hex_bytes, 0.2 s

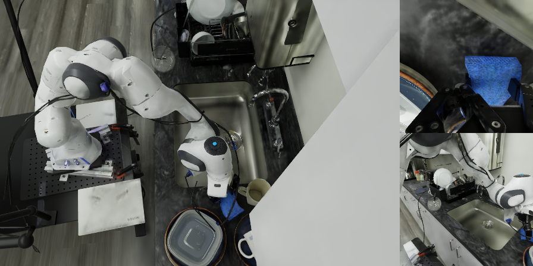R 105 1115 281, 15 96 -22, 83 -1 56, 54. Camera 1152, 1 89 45, 100 -1 0

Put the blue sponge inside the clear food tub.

7C071C67D7D0811740D91
